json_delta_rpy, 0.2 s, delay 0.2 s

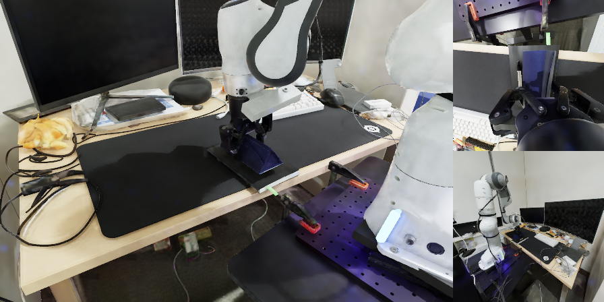R 354 56 52, -5 -11 -99, 14 98 -11, 70. Camera -66 536 443, 62 -59 -52, -69 -73 1

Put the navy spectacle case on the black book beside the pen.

{"arm": {"position": {"x": 0.0, "y": -0.2, "z": -3.5}, "rotation": {"roll": -0.1, "pitch": 0.1, "yaw": 0.0}, "grip": 0.34}}
